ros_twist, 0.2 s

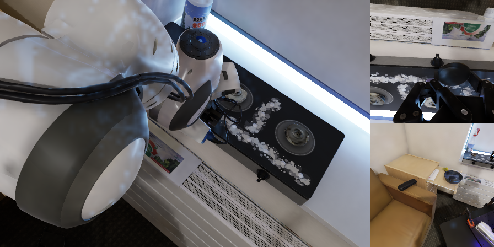R 513 -430 144, 24 -20 -95, 64 77 0, 64. Camera -3 -211 885, 54 -21 -82, -10 -98 18

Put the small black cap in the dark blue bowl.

twist: {linear: {x: 0.011, y: 0.102, z: -0.013}, angular: {x: 0.02, y: 0.00, z: 0.17}}
gripper: {position: 0.024}
